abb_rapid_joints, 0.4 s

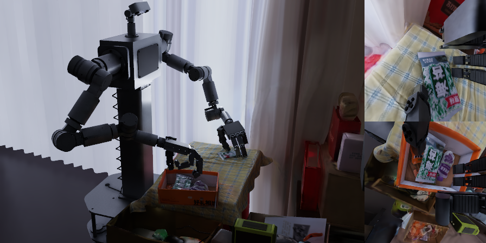R joints -113 53 -123 134 140 34 44, 385 -332 128, -7 -3 -100, -98 17 6, 81, tips -59 -47 147, -82 -139 145, -59 -159 143, -6 -90 63. L joints 16 103 -91 53 50 -63 3, 510 169 20, 0 6 -100, 84 -54 -4, 75, tips -58 71 137, -73 155 130, -53 183 130, -11 105 33. Camera 907 -1738 897, -32 88 -34, 94 35 0
T_ROB_R: MoveAbsJ [-113.4,53.5,-123.1,133.6,139.8,33.5,43.9], vmax, fine, tool0;
T_ROB_R: g_MoveTo 80.6;
T_ROB_R: Set_thumb [-58.8,-47.3,146.9];
T_ROB_R: Set_index [-82.4,-139.0,145.4];
T_ROB_R: Set_middle [-59.0,-159.2,143.3];
T_ROB_R: Set_ring [-5.6,-89.8,63.3];
T_ROB_L: MoveAbsJ [15.9,103.0,-91.1,53.2,50.4,-62.7,3.3], vmax, fine, tool0;
T_ROB_L: g_MoveTo 75.4;
T_ROB_L: Set_thumb [-57.7,70.8,137.0];
T_ROB_L: Set_index [-73.4,154.6,129.6];
T_ROB_L: Set_middle [-52.5,182.6,129.8];
T_ROB_L: Set_ring [-11.1,105.1,32.6];

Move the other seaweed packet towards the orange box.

T_ROB_R: g_MoveTo 83.0;
T_ROB_R: Set_thumb [-58.7,-47.7,146.7];
T_ROB_R: Set_index [-81.9,-138.2,145.3];
T_ROB_R: Set_middle [-58.5,-158.3,143.1];
T_ROB_R: Set_ring [-5.6,-90.0,63.9];
T_ROB_L: MoveAbsJ [19.5,101.5,-91.4,48.1,53.0,-64.1,1.1], vmax, fine, tool0;
T_ROB_L: g_MoveTo 65.8;
T_ROB_L: Set_thumb [-57.0,72.9,135.6];
T_ROB_L: Set_middle [-45.4,168.1,129.6];
T_ROB_L: Set_ring [-11.3,105.1,32.2];
